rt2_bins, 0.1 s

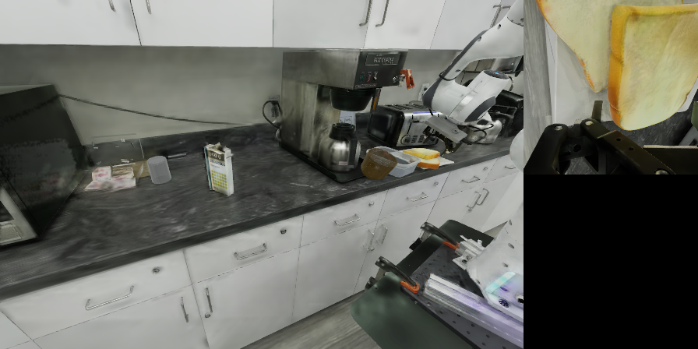R 483 376 261, 28 31 -91, 7 94 34, 83. Camera -636 45 619, 47 74 -48, 84 -54 -1

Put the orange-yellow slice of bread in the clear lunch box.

0 128 129 124 128 128 128 20
